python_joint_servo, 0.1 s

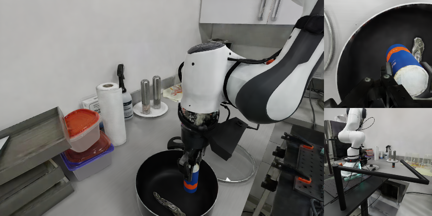R joints 24 23 15 -132 -12 154 46, 392 345 136, -3 2 -100, -4 100 2, 41. Camera 246 656 523, 56 -68 -48, -77 -64 1
arm.servo_j([0.421, 0.402, 0.260, -2.307, -0.212, 2.681, 0.810])
arm.gripper.move(0.041)

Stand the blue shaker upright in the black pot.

arm.servo_j([0.480, 0.471, 0.195, -2.298, -0.282, 2.747, 0.888])
arm.gripper.move(0.001)
